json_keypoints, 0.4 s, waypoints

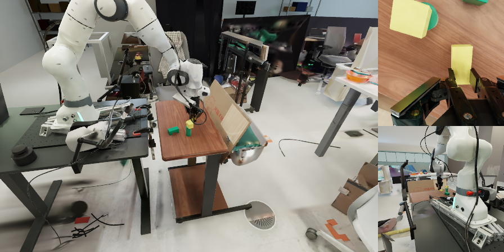R 604 -38 49, 0 1 -100, -57 82 1, 28. Camera 433 -955 668, 13 80 -58, 99 -15 1
{"arm": {"points": [603.9, -39.3, 169.1, 617.9, -57.5, 48.9, 590.2, -17.9, 49.4]}}

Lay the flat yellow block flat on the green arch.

{"arm": {"points": [523.0, -56.4, 200.8, 527.2, -65.9, 80.8, 518.7, -47.8, 80.7]}}
